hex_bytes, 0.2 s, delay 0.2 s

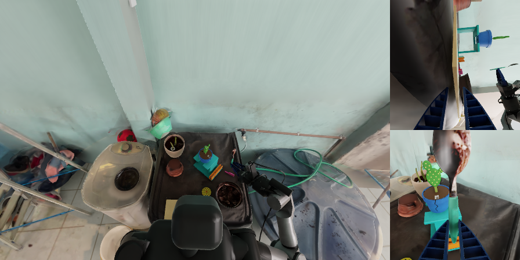R 240 823 459, -60 24 76, 79 0 62, 13. L -103 1070 189, 45 -4 89, 3 -100 -6, 20. Camera 1063, 1 75 66, 100 -1 0

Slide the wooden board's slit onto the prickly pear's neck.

800800800800800800FFF7FE7FE81C7F87FE7FBFFF
